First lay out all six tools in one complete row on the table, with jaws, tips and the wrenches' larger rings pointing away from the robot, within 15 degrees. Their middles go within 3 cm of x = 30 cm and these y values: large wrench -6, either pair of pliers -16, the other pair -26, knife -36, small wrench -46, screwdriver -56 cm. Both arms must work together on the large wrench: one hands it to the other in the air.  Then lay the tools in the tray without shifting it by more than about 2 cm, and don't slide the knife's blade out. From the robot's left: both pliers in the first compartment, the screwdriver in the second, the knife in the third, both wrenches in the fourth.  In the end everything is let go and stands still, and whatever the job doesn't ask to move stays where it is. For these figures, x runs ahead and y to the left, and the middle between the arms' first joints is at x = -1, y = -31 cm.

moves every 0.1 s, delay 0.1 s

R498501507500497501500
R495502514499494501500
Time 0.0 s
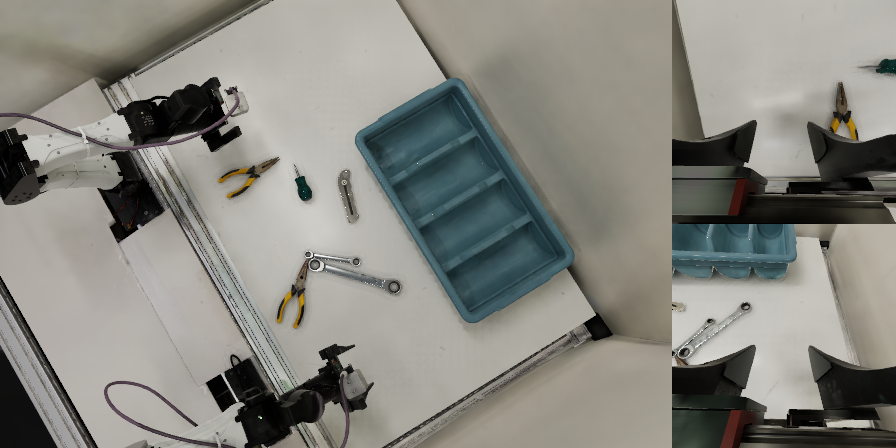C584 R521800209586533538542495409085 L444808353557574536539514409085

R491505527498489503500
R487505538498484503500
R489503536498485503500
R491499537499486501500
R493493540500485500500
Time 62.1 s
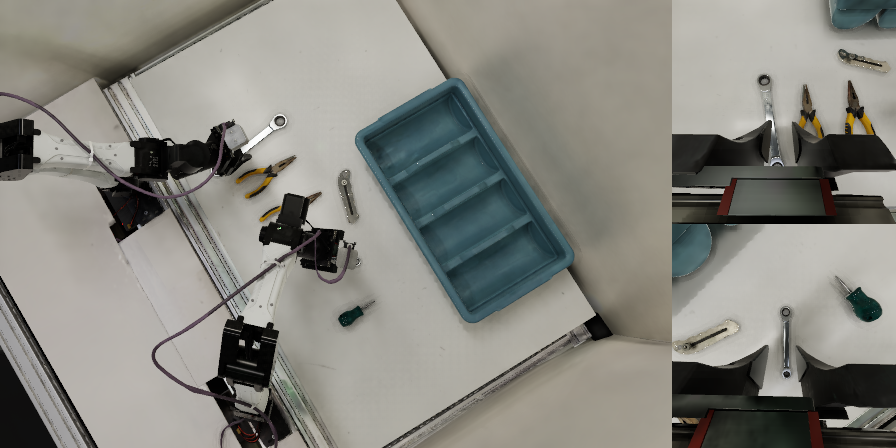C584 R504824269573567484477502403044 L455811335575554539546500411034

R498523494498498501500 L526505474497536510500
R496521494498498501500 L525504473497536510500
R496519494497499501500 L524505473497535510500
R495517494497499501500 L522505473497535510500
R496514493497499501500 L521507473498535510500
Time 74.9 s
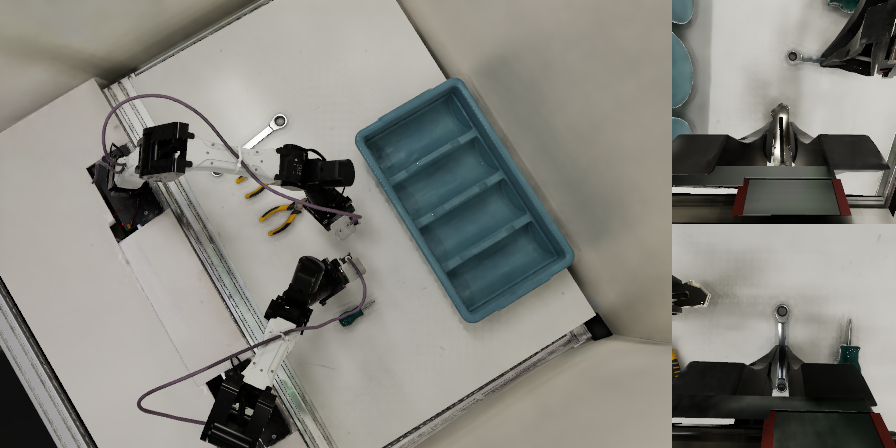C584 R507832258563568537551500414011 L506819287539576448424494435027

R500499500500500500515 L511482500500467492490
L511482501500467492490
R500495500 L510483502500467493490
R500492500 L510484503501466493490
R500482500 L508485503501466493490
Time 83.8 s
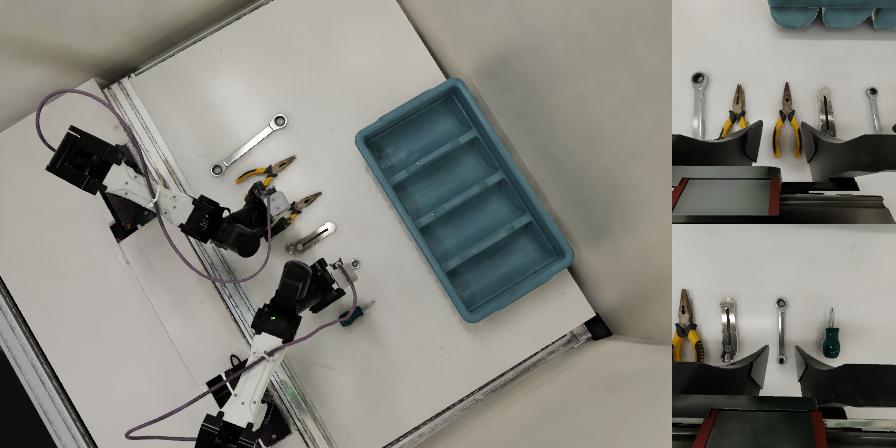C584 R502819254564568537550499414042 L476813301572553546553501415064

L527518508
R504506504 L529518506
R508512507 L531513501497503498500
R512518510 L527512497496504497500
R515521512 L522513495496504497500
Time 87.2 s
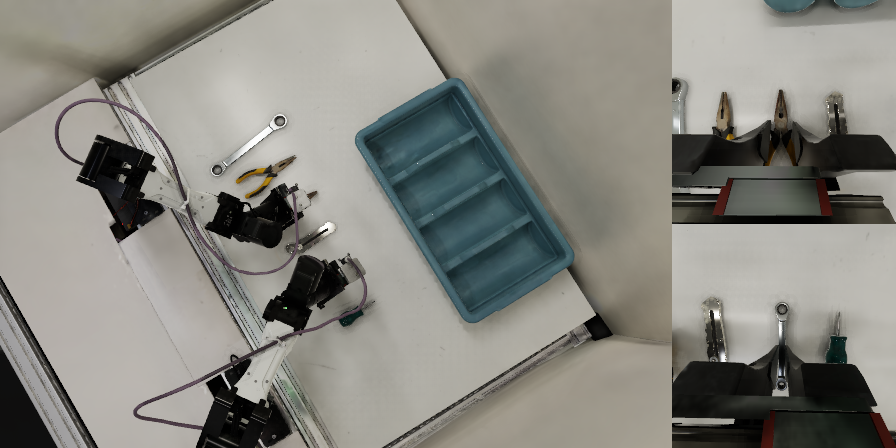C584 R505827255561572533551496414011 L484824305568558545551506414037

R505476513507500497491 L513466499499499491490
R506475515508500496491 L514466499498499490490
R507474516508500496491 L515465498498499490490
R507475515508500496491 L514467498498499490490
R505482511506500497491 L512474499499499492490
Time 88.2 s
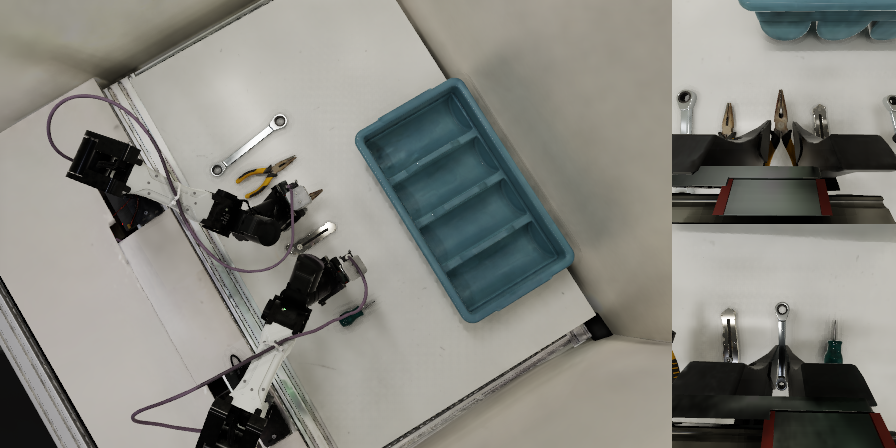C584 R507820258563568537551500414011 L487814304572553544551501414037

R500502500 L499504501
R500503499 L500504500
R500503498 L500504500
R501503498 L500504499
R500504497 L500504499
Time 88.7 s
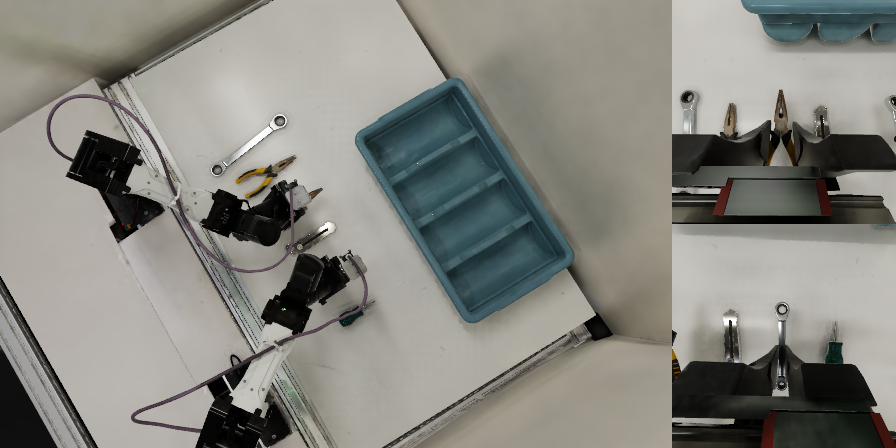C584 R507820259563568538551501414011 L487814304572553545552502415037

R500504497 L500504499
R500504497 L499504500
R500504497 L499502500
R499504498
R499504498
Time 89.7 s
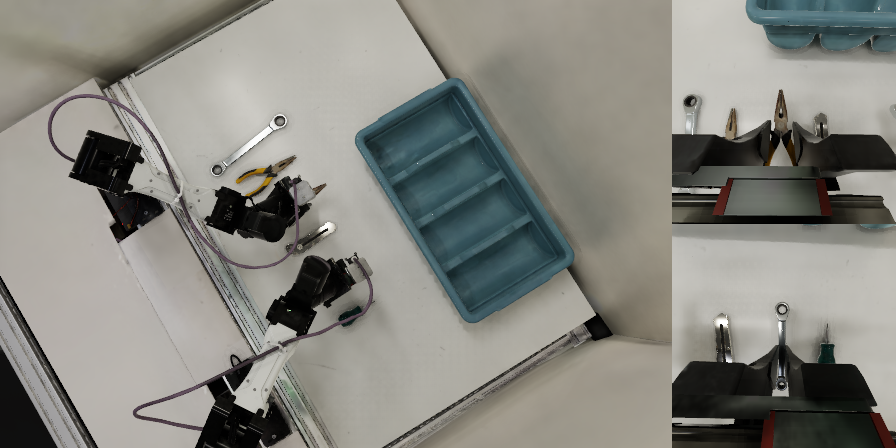C584 R512820256565568534549498413011 L491811308572551547555501416037

R558451512502497501491 L551458524503505499490
R549458510501495502491 L546467520503506500490
R540468508500494503491 L540478516503507502490
R532475506499493504491 L535486513503508503490
R519483506499494504491 L524493506502508504490
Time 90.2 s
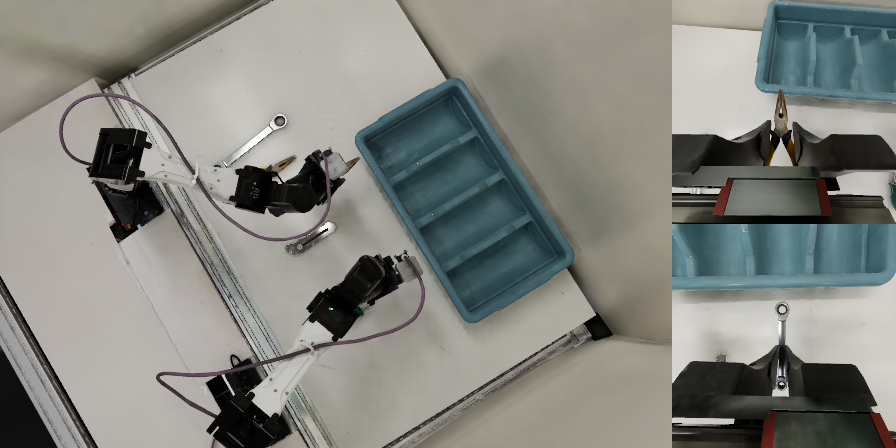C584 R536805257568566533545499410011 L510795318574545550557499418037

R522484507500494504491 L527494508502507502490
R527485507501495503491 L531493509502507501490
R536483508502496503491 L539491513501506499490
R529485507502496502491 L531493510501506499490
R528487508502496502491 L531493511501506499490
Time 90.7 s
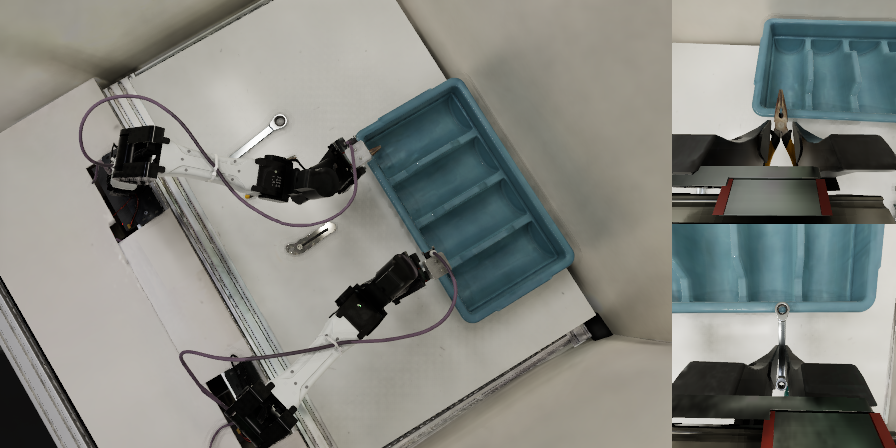C584 R549802258566568532545498411011 L521792325574544550555501417037

R529489508502495502491 L532492510501507499490
R537489510503495501491 L540490511501507498490
R543489509503496501491 L543490514501506497490
R543490506503497501491 L542492516502506498490
R537488508503496501491 L538493513502506498490
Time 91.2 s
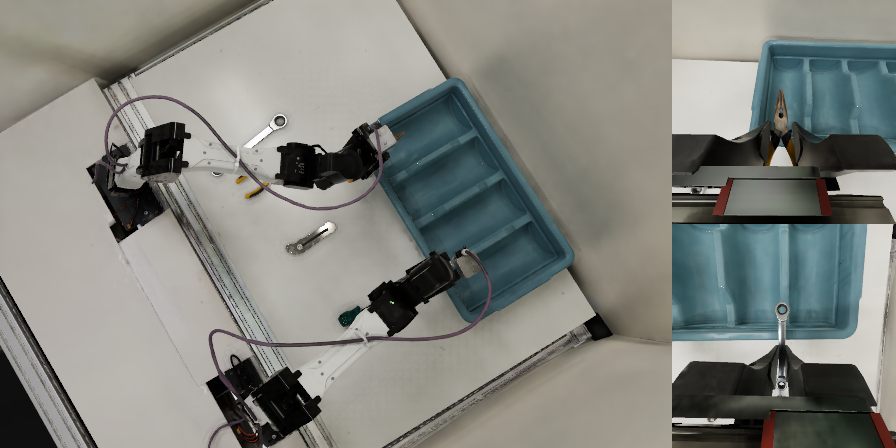C584 R564802258565569532545498411011 L535790332576542550555501417037

R536488510503496501491 L538493512502507498490
R537489509503495501491 L538494512502507498490
R531489509503496501491 L533493510502507498490
R532495506502496502491 L530501509501506499490
R531500506502496503491 L526510508501506500490
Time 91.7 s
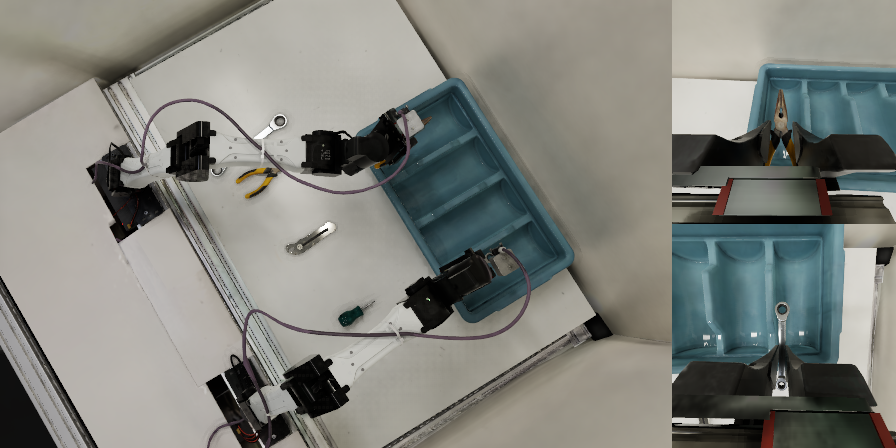C584 R581801259566568532545498411011 L549788339577538551555500416037

R524498507502496502491 L521509503501506500490
R521507506503496502491 L517519501500507501490
R518515504502496503491 L514526500500506502490
R519518507503496501491 L515528499499506501490
R520521508504496500491 L514530499498506501490
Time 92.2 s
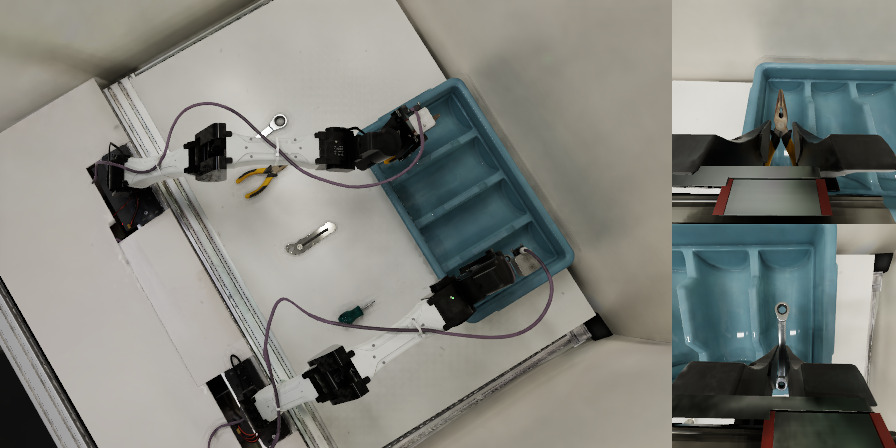C584 R592807259565569531545498411011 L555797343577539550554502416037

R515523506503497501491 L511530498498506502490
R515517509505497499491 L509526497498505501490
R514513510505497497491 L509519496497505499490
R513507511506497496491 L508515494497505498490
R510499511506496496491 L508506494497505497490
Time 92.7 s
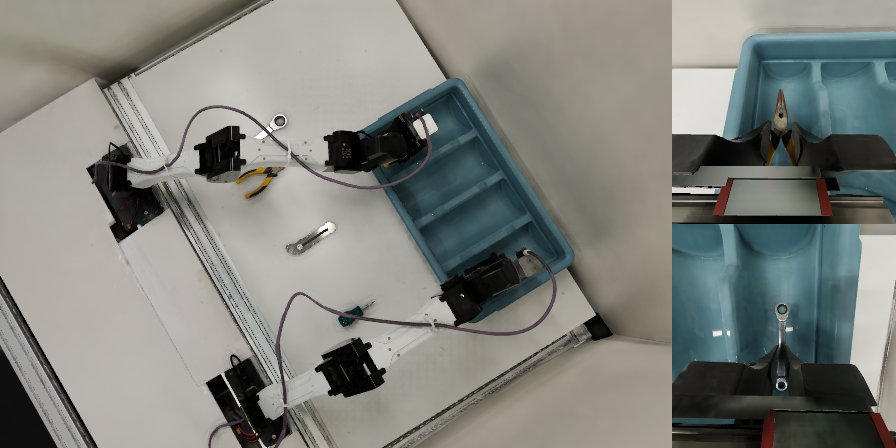C584 R596821258563572529545497410011 L556812344574545549553505415037

R507503510505497498491 L508506495497504497490
R503509508504497500491 L508507495498504497490
R501512507504497501491 L508510495498504497490
R500511506504497501491 L508508495498504497490
R500509506504497500491 L509505495497504496490
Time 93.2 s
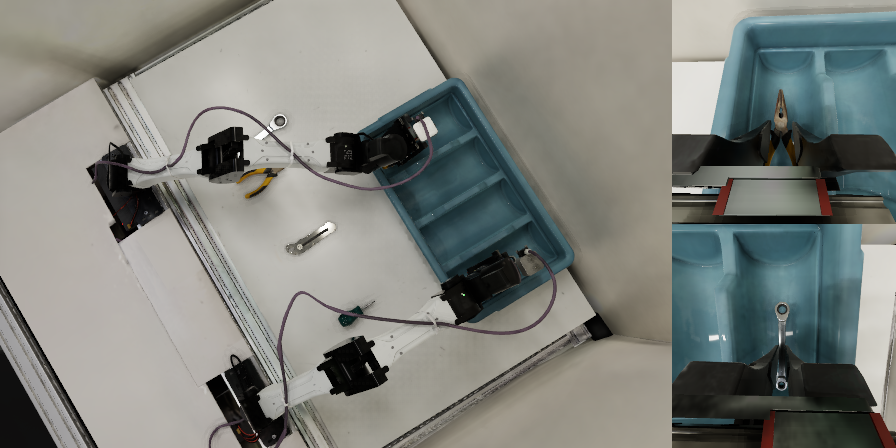C584 R599824259565570530545497411011 L556817344573548549553505415037

R501507506504497500491 L509503495497504495490
R501507506504497500491 L509503496497504495490
R501505507504497500491 L509502496497504495490
R500503507504497500491 L508502496498504496490
R499502507504497500491 L507502496498504496490
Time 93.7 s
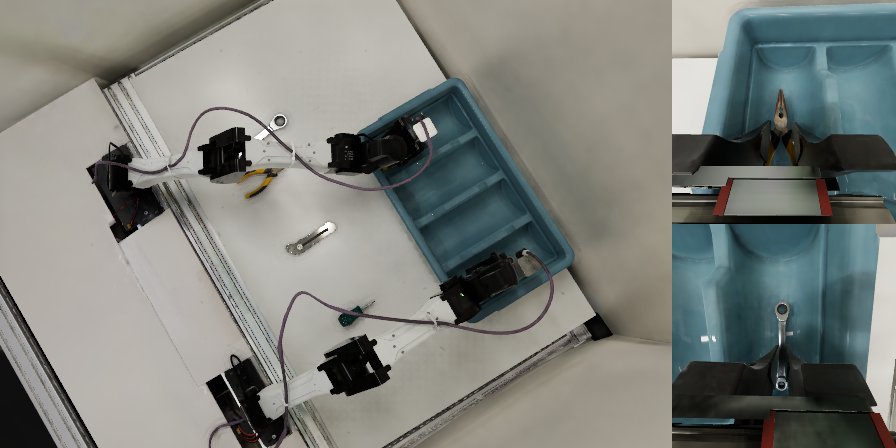C584 R599827259565570531545498411011 L556819344573548548553504415037

R499501506503497501491 L507502495498504497490
R499500506503497501491 L507500495498504496490
R499497506503497500491 L507500495498504496490
R499496507504497500491 L507499495498504496490
R500496506503497500491 L506499496498504497490
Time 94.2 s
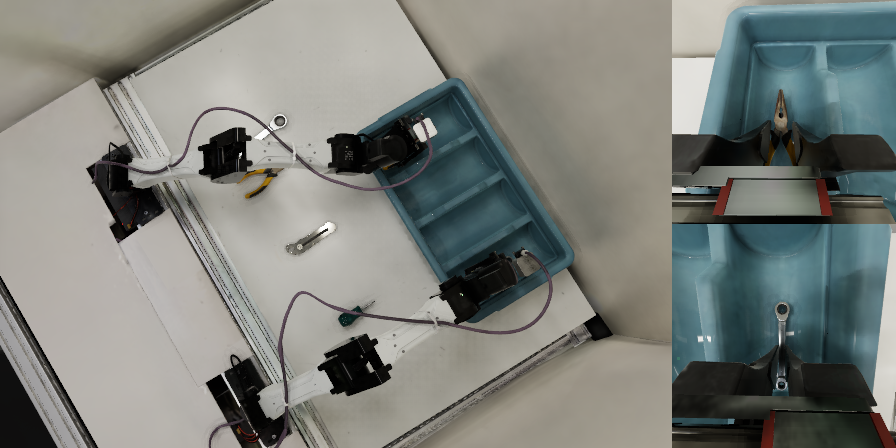C584 R599828259564570531545498411011 L557819343574547547552503415037

R500496505503498500491 L504500497499503498490
R500497502 L502500499
R501497501
R501497500
R501498500 L500497500
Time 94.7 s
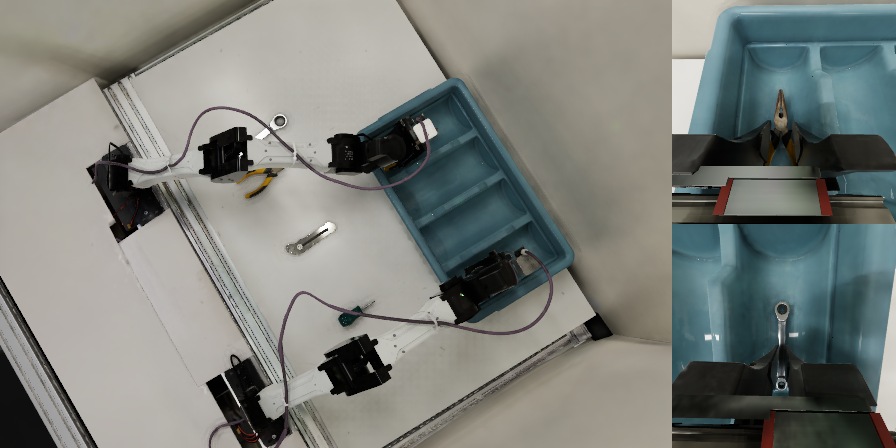C584 R599828261563569535547501412011 L558820342577546544550501413037

R500498500 L500496500
L500496500
L500497500
L500497500
L500497500
L500497500
R500499499499500500514 L500497500
R500498500500500500509 L500497500
R500498500500500500508 L500497500500499500514
R500498500 L500497500500499500509
R500494500 L500497500500499500509
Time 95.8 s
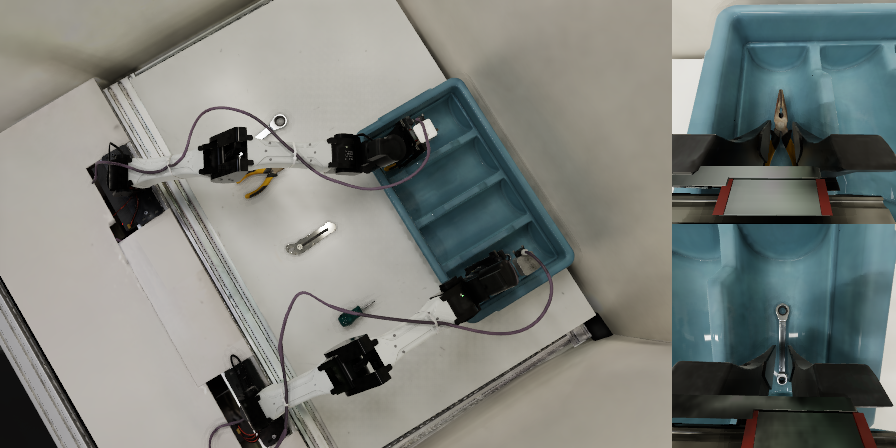C584 R599828261564569535547501412020 L558820342577546544550501413042

R500491500 L500498500
R500481500 L499493499500500500500
R499472500 L498488499501500500500
R494457501 L498470499502500498500
R488448502 L498451499503500495500
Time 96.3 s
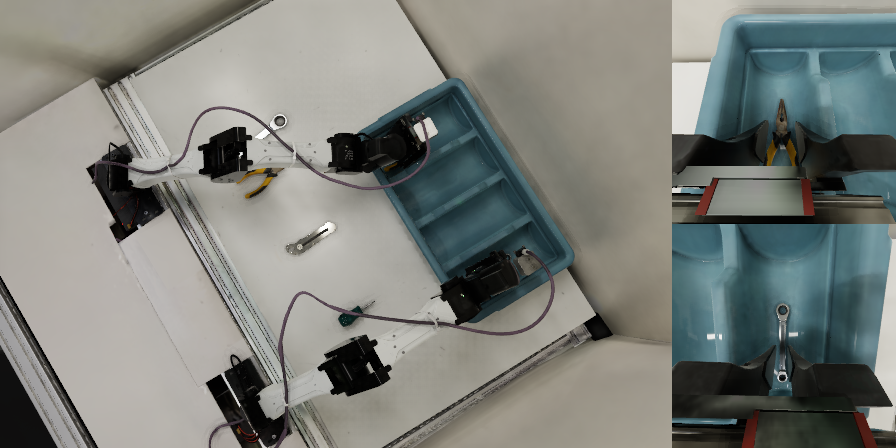C584 R599826261563569535547501412019 L558819343577545545550501413046

R472439502 L494436498504500494500
R462427504 L490425497504500493500
R468436506 L489439498504500495500
R462451507 L482457495502500497500
R458474505 L475478492
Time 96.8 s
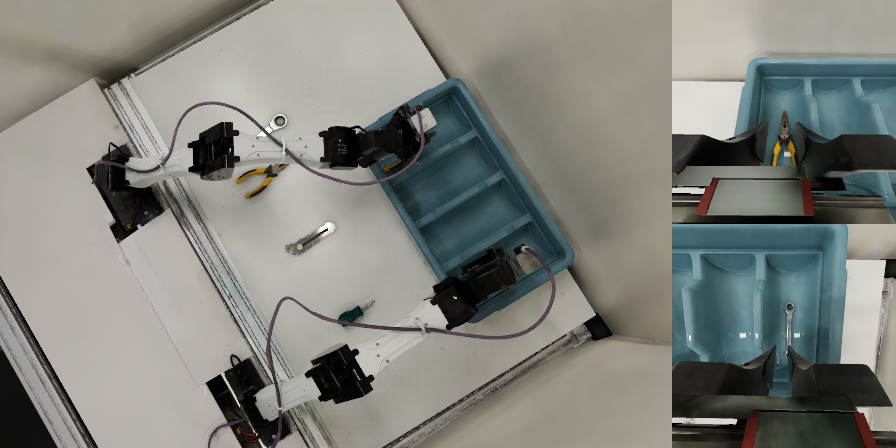C584 R592805262565567537548501413019 L557799344580537547551500414046

R452494501497501504500 L467493489500501504500
R450496503498501503500 L463489486
R453488507 L462478485499501499500
R454482508501502497500 L459472485
R468481507502502496500 L470472487499500496500
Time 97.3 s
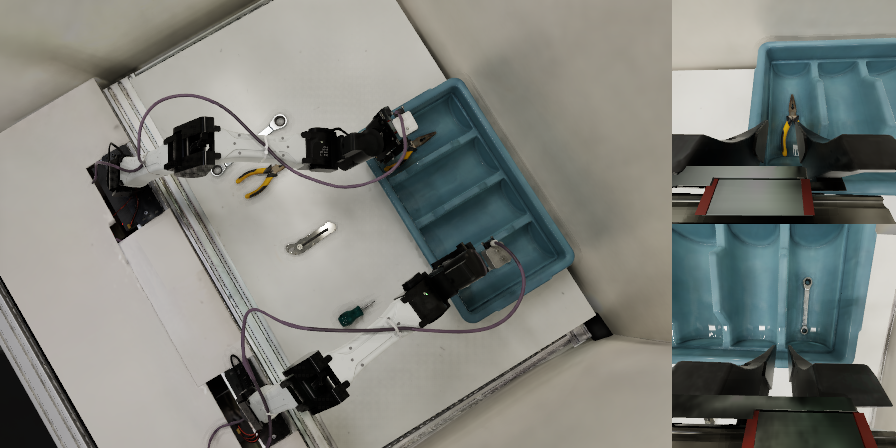C584 R573804263560572535550501413019 L543799341577543547551504414046

R468485506502503496500 L469478488499500496500
R466493505502503497500 L465487488498499498500
R458500503501503499500 L454499486
R466498505 L463497488
R468496507502502497512 L465495488498499499500
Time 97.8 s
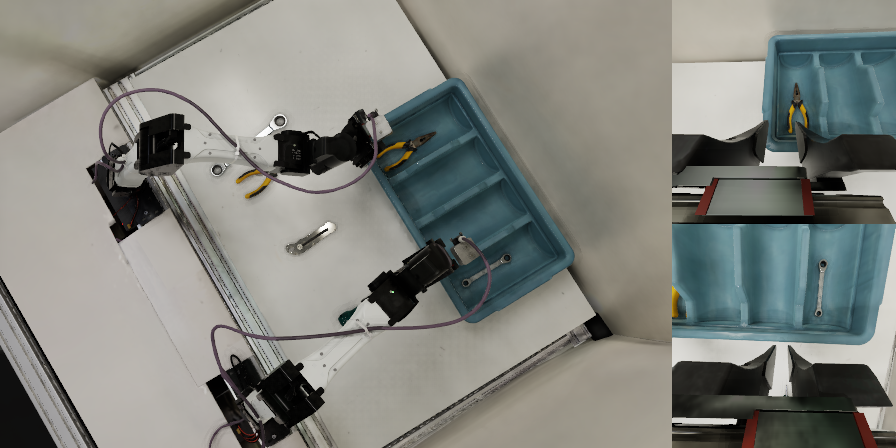C584 R557802265561571536551500414019 L529795338577543547551504414046

R468499506502503497512 L465496488497499499500
R461505503501503497509 L456503487497499501500
R470503504501503498500 L466503489
R470502505501503497507 L467504489498499500508
R471502505502504497507 L466508489498499499508
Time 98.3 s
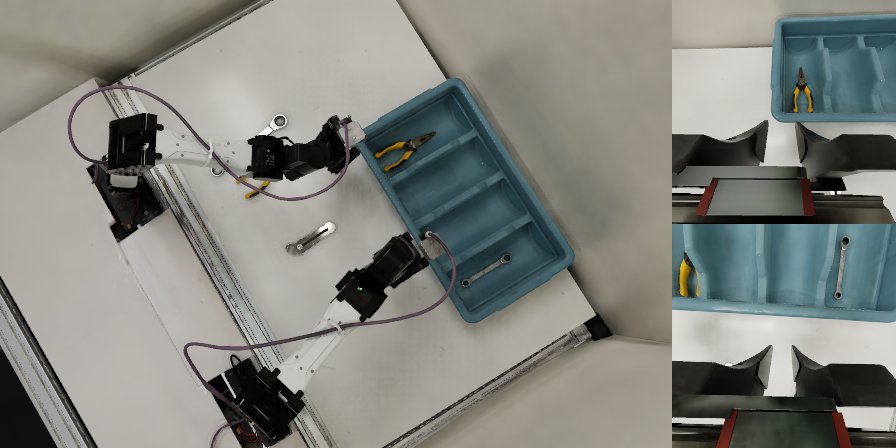C584 R543804268561570537552500414032 L517794335576545547551503414046

R465507502501504498506 L458516489498499501506
R459508504501503498508 L455517488497499501505
R459507505501503498508 L458513488497499500500
R466506503501503498505 L463511490
R466507502501504498507 L462513490498499500500
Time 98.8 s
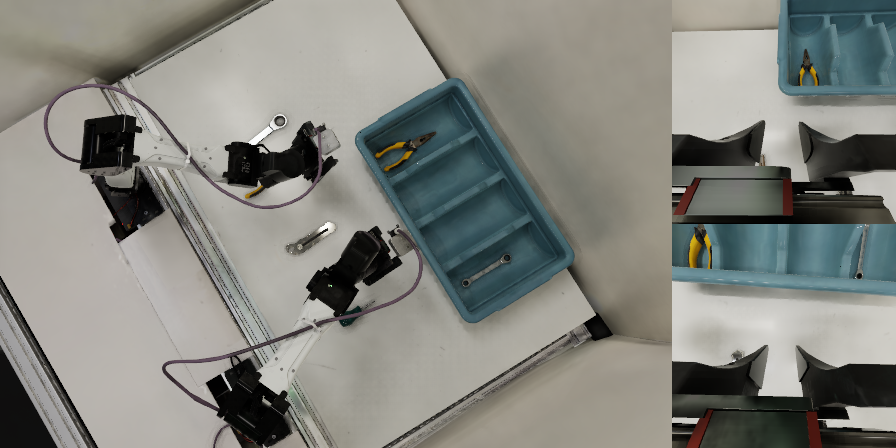C584 R528808270561570538553500415045 L502799331575547547551503414057

R465508502501504498506 L460515490498499501500
R471507500501505498505 L465515491
R469508501501504498506 L463515491498499501507
R468508501501505498505 L462516491497498501507
R477506499500505498500 L468516493498498502505
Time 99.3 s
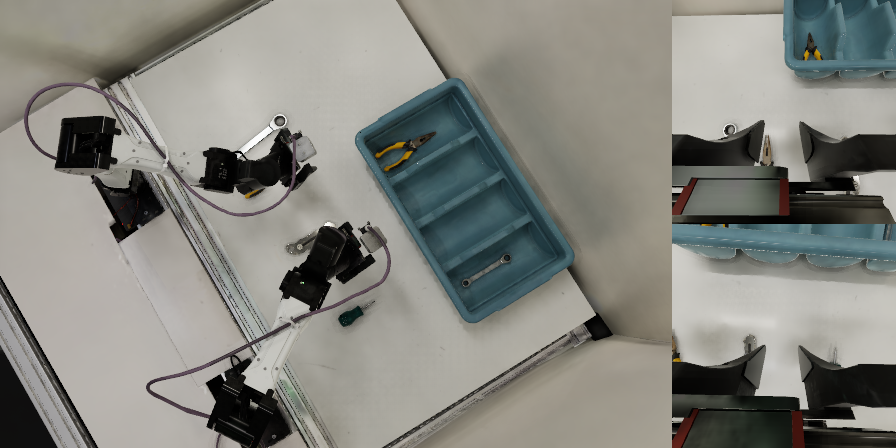C584 R515812272561569539553501415054 L490802328575548546551502414061

R474507500500504498500 L467516493498498502500
R474507499500505498500 L467517493498498502500
R470510497499505498505 L459523493498498504500
R466511498499503498505 L459522492498498504500
R471510497499504498500 L463520493498498503500
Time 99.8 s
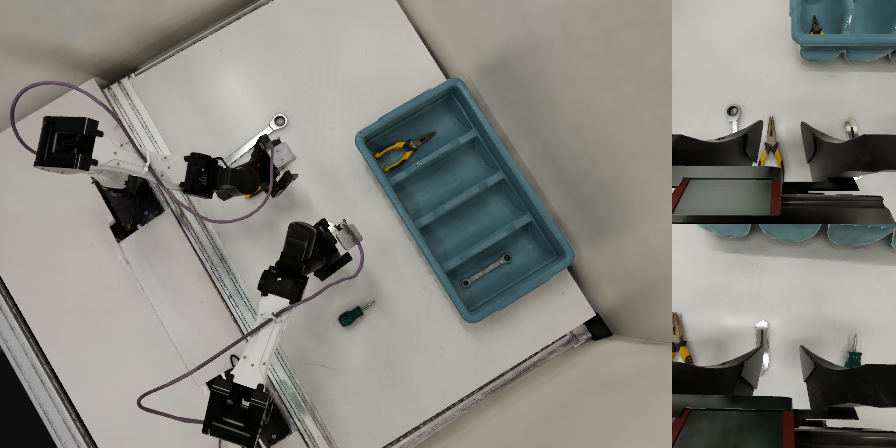C584 R502815274561569539554501416059 L479806325574549545552501415064

R476509495499505498500 L464520495499498504500
R486506495499505498500 L471520498500498505500
R488506494498505498500 L473519499500498505500
R490507492497505497500 L475519499500498505500
R490508491497504497500 L474520499500499506500
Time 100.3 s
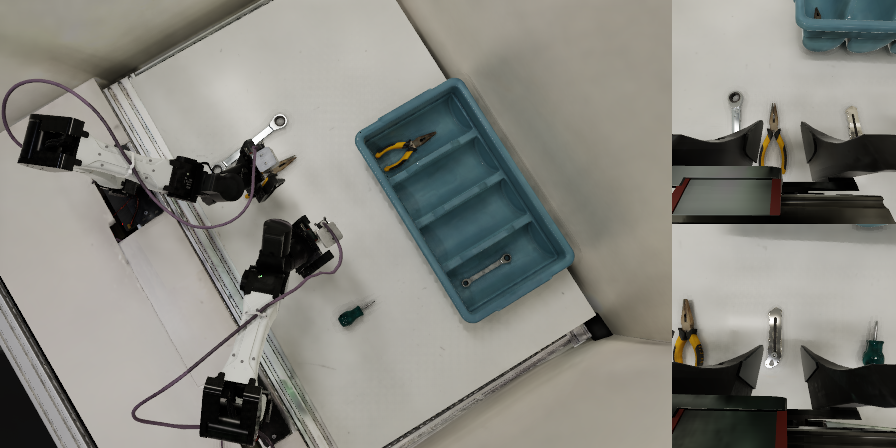C584 R493816276561568541553503415060 L471807323575549545552499415064

R490510490496503498500 L475519499500499506500
R492511489495503498500 L477518500500499506500
R493509490495504498500 L477519500500499506500
R495508491495503497500 L479520501501499507500
R495509490495503498500 L479520501501499507500
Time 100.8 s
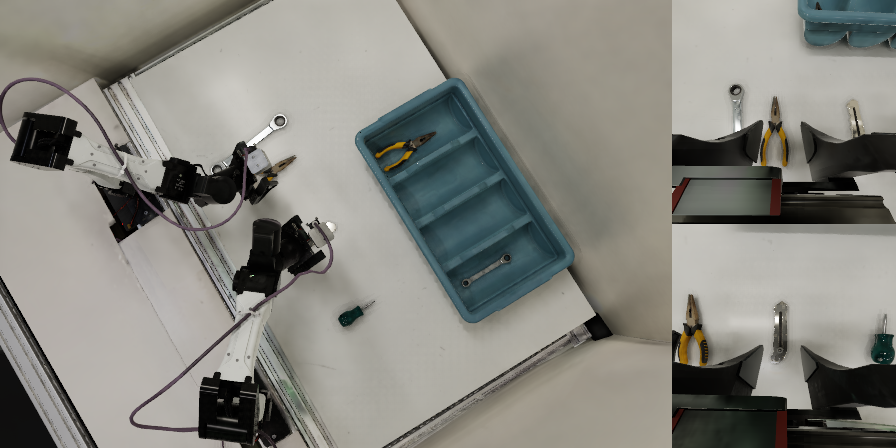C584 R489817277561567541553504415060 L468808322575549544552497415064

R495510490495503497500 L479519501501499507500
R496510490495503497500 L479519501501499507500
R498510489494503497500 L481518502501499506500
R500511489494503498500 L483517502501498506500
R502511488493503498500 L484517503501498506500
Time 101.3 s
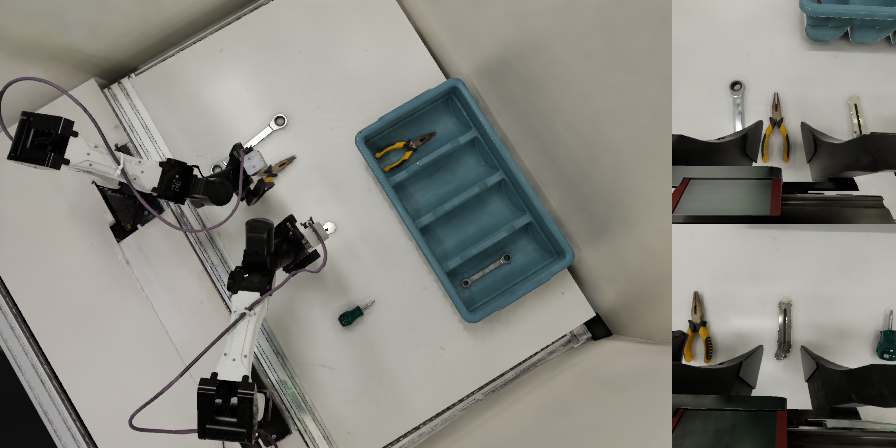C584 R486817277561567542553505415060 L466809321575550544552497415064

R502511488493503498500 L485516502501499506500
R502510488493503497500 L486516503501499506500
R502510490494502498500 L487515502501499506500
R501508493496501498500 L491510502501499504500
R501505496 L496504501
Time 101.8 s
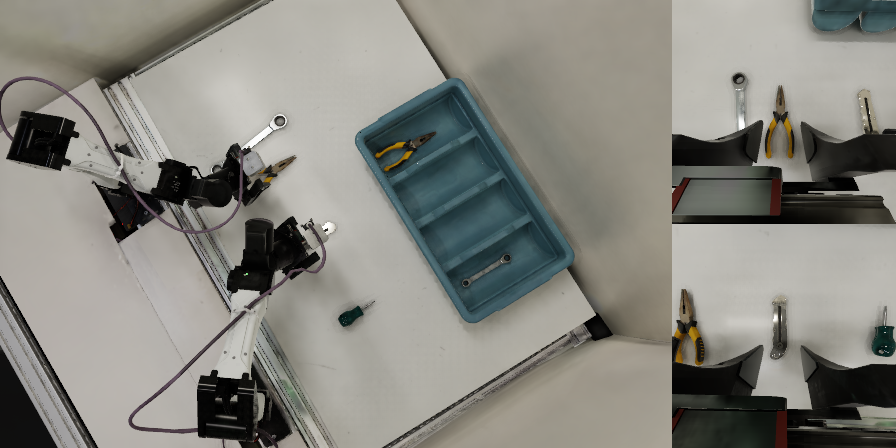C584 R487818275563568538551501414060 L462813322572552545553500415064

R501502498 L499501501
hold
hold
hold
R502506505 L506504503
R506511510 L512508507
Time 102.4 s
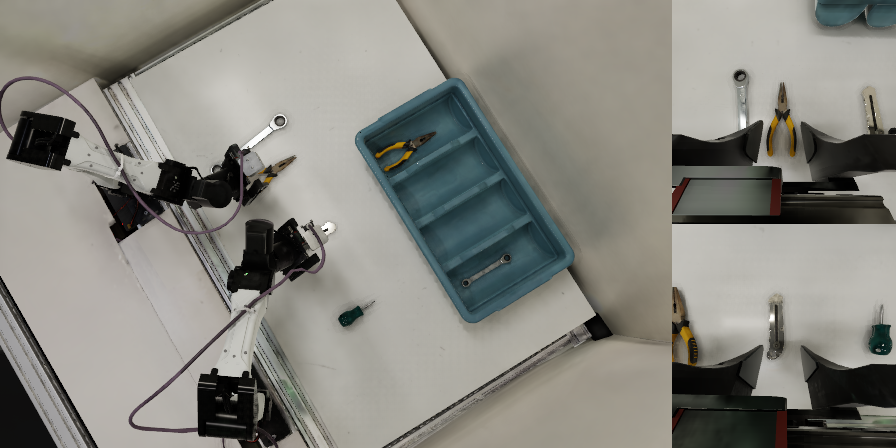C584 R487819274564568536550499414060 L462813322571553546554501416064

R509517514 L519513511500502500500
R511519518 L524516513
R510517518 L526515510499504498500
R509514517504499500500 L527512506499505497500
R505511514504499501500 L524511502499505496500
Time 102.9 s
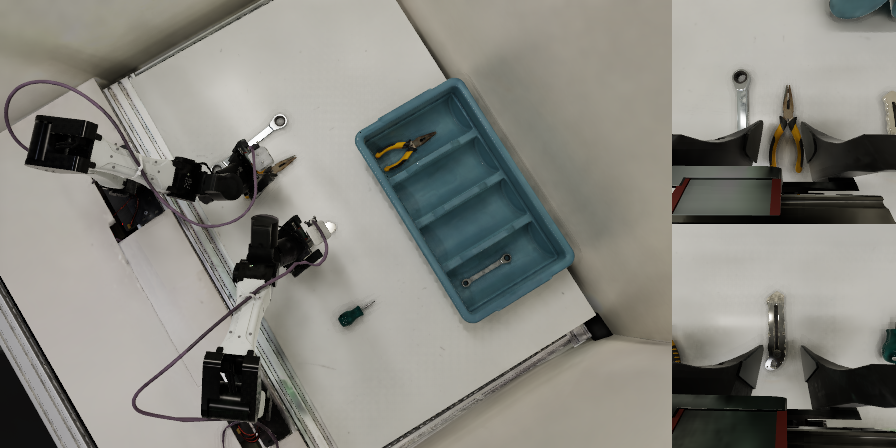C584 R489828276564569534550496413060 L465820327568555548556504417064

R503510510504499501500 L521510500499505495500
R502510507503499501500 L517509498498505495500
R501509505503499501500 L513509497498504495500
R501505506503499501500 L509509497499503497500
R501504504 L507509497499503497500
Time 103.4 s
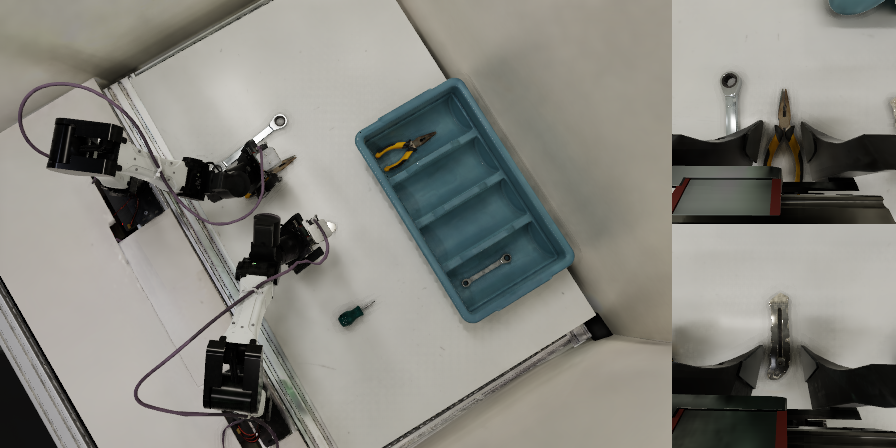C584 R489832278565567536550498413060 L469825328570554547554503416064

R501504502 L507506497499503498500
R501504501 L506503497499503498500
R501504501 L504503498499503499500
R501504500 L504503498499503499500
R500504500 L504503498499503500500
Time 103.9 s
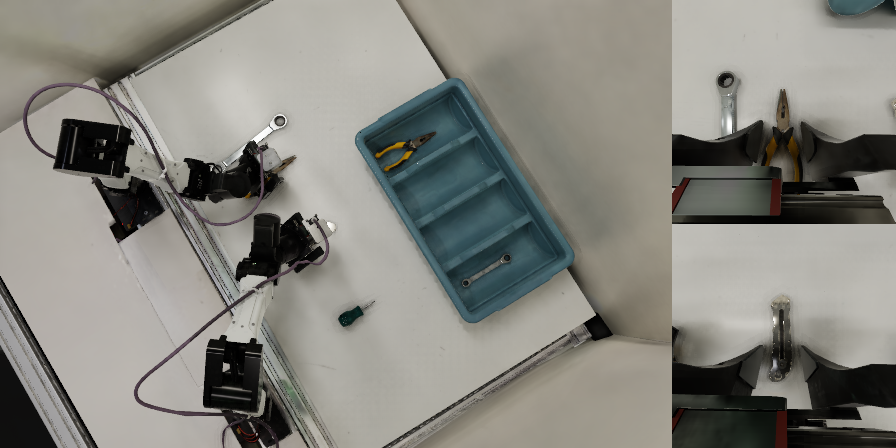C584 R490832279565567537550499413060 L469826328571553547554502416064

R500504499 L504503498499503500500
R500504499499499501460 L503503498499503500460
R499504498499499501460 L502502499500502500460
R499503497498499501460 L500502500500501501460
R499503495497499501471 L499502499500501501463
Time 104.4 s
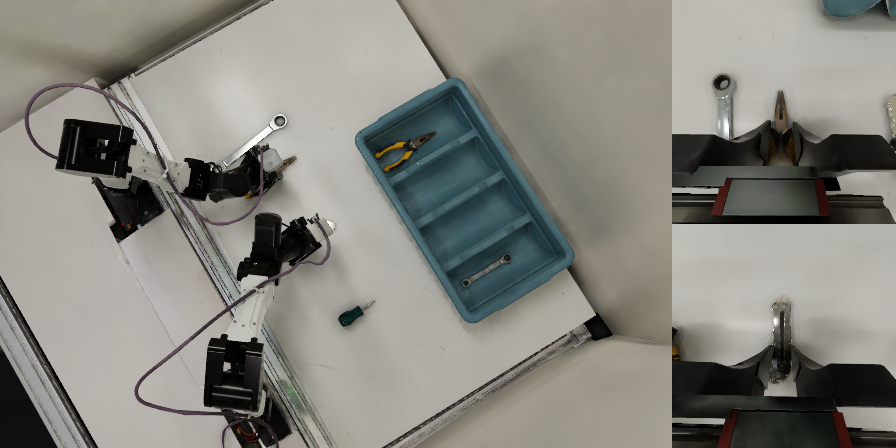C584 R490832280564566538550501414031 L471826327572552545552501415038

R499503495498499501471 L499502500500500501463
R499503496498500501471 L499502500500500501463
R499503495 L499502500
R499503495 L499502500
R500497496 L500496500
R500491497 L500490500
R501478498 L501478501
R502467498 L502466501
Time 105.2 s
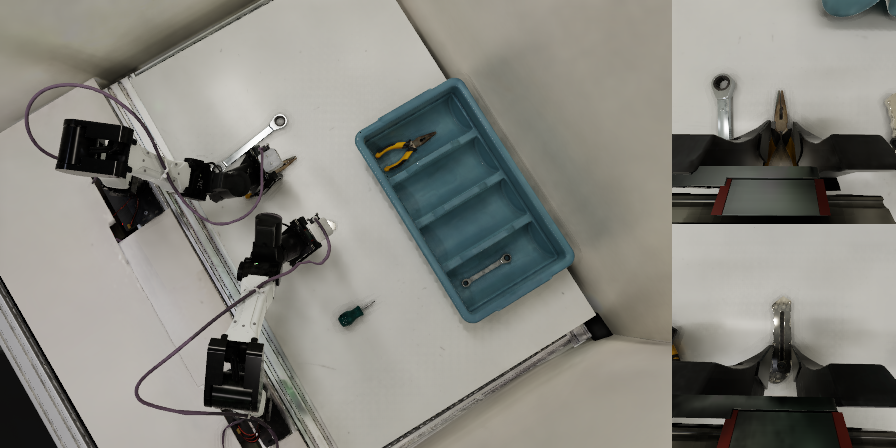C584 R490832280564567538551501414031 L471826327572553544552501414038

R502461501 L503460502
R502456507 L508455502500499496490
R502457515507500498490 L510463502500499495490
R503459521510500497490 L508473502501499495490
R504460524513500496490 L507478502501499495490
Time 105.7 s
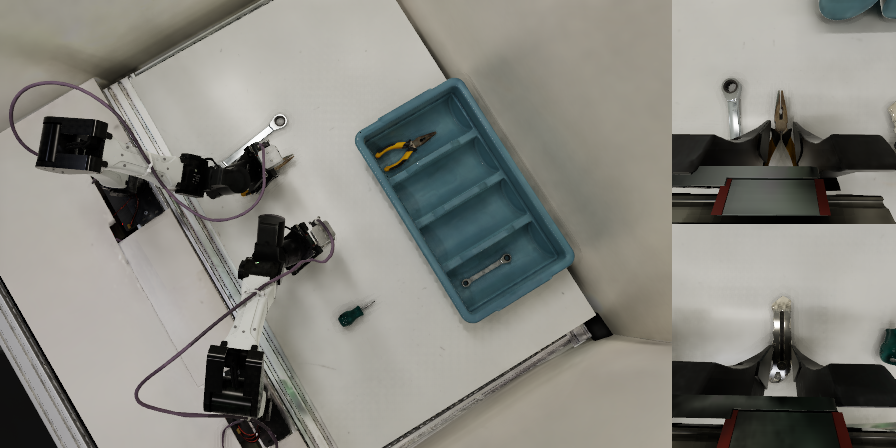C584 R489831273561574529551491415031 L469821327570557543551503414038

R505461526514501496490 L508477502501498494490
R505461528515501496490 L510476502501498493490
R505461528515501496490 L511475502501498492490
R505463526514501496490 L511475501500498492490
R505472519511501497490 L510479502501498493490
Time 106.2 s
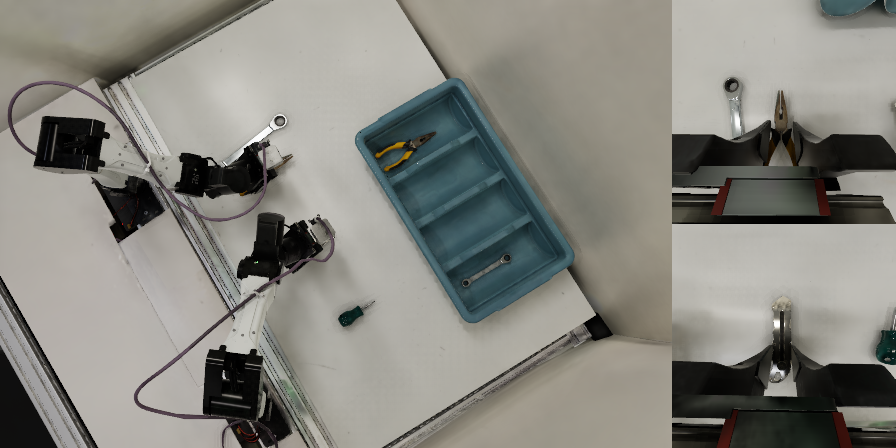C584 R490826276561572532552494415031 L469819327570557543550503414038

R504487510506501497490 L505488502501498496490
R503499503 L501498502
R502505499 L498503501
R502505498 L499503500
R501506498 L499503500
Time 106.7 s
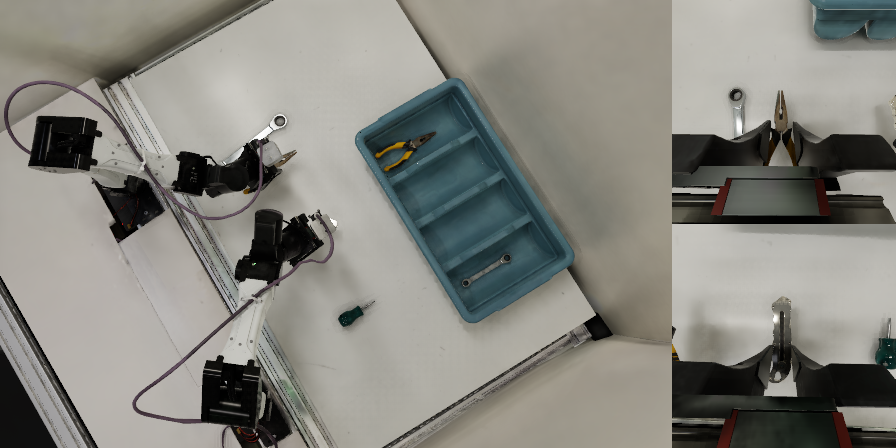C584 R491819280563568538551501414031 L471814328572553545552501415038

R500506498 L499503499
R500507498 L499503499
R499507498 L499503499
R499506498 L499503500
R499504498 L499503500
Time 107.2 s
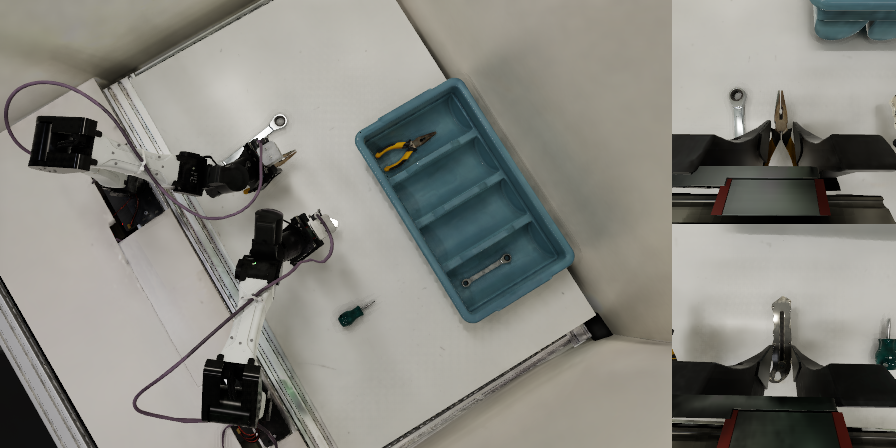C584 R491820280564567537551500414031 L471814328572553545552501415038

R499502498 L499503500
R499502498 L499503500
R499502498 L499503500
R499502498 L499503499
R499502498 L499503499
R499502498 L499502499
R499502498
R499502498
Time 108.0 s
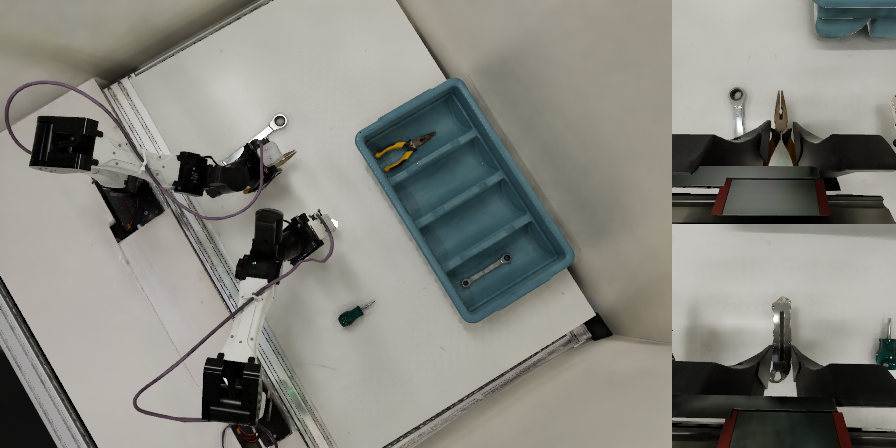C584 R491821280564568537551500414031 L471815328572553545552501415038

R499502498
R499501499
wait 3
R506495501 L506496501
R512490501 L511491502
R529479502 L529479505501501498490
R544468504 L546466507501501497490
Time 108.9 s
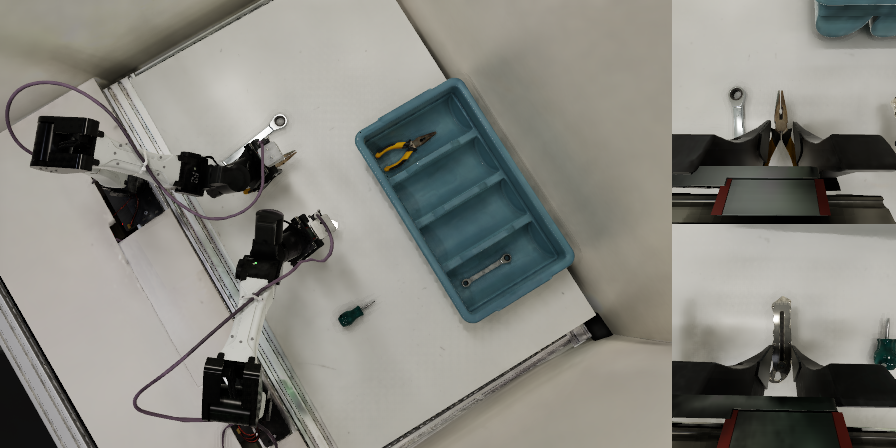C584 R492821279564568536551498414031 L472815328571554545552502415038

R557456508502501501490 L561454510501501495490
R561448512504500501490 L566451511502502496490
R553452512503497502490 L557459509502503498490
R544463510501496502490 L548469508502504500490
R537474507499495503490 L540477507502504501490
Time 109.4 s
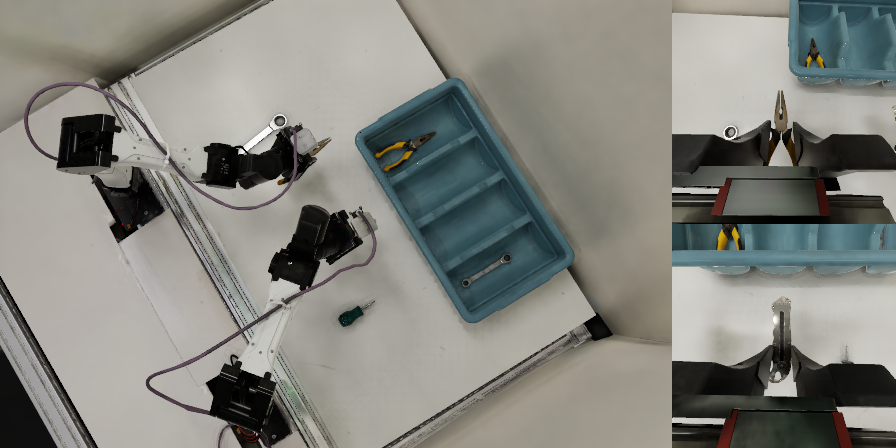C584 R515806280567566534546499411031 L494799331575547547554499416038

R523485505498495503490 L528485505502503502490
R525486506499495503490 L531485506502503501490
R530485507500496503490 L536485506502503500490
R540482510502497503490 L545482509502503499490
R533484508503498502490 L536484507501503498490
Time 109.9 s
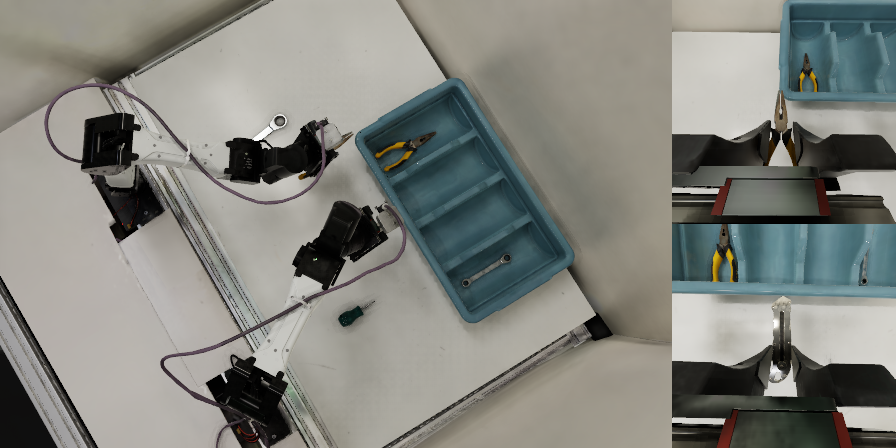C584 R527802281565568533548497412031 L507795333575547547553501415038

R533487507503498502490 L535485507501503498490
R533490507502497502490 L536486507501503498490
R538490512503496502490 L545484508502503498490
R545490511504497501490 L549484509502503497490
R548490507503498501490 L547485510502503498490
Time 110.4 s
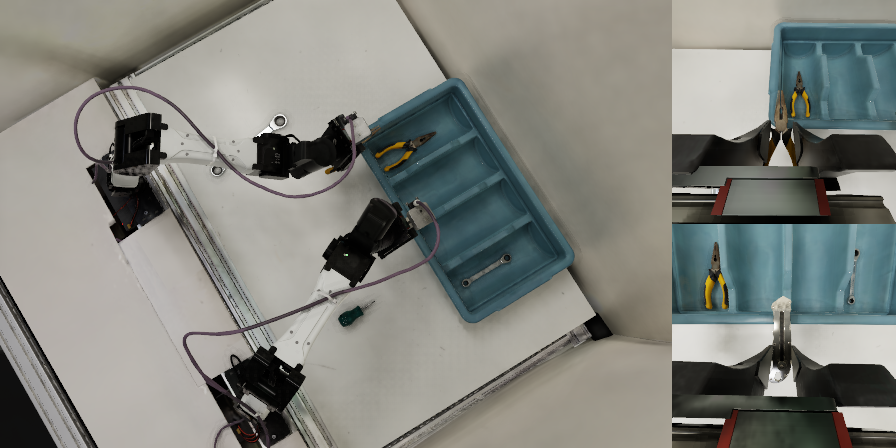C584 R541801282565569532547497412031 L522793336576545547552501415038

R542489507503497501490 L541485509502503498490
R541488509504497501490 L541485509502503498490
R540489509504496501490 L542485509502503498490
R534489508504496501490 L537486508501503498490
R536494507503497501490 L538489508501503498490
